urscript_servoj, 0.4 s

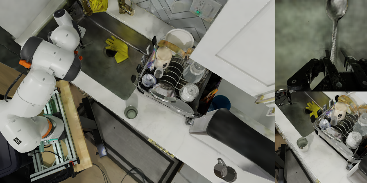R joints 23 56 39 -104 -59 136 89, 301 531 17, 4 -5 -100, -16 99 -6, 29. Camera 473 -203 1171, 8 22 -97, 94 -34 0
servoj([0.4075, 0.9804, 0.6754, -1.8102, -1.0307, 2.3824, 1.5529])
rq_move(170)

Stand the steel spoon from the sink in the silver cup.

servoj([0.4196, 1.0121, 0.6599, -1.7844, -1.0420, 2.3926, 1.5549])
rq_move(169)
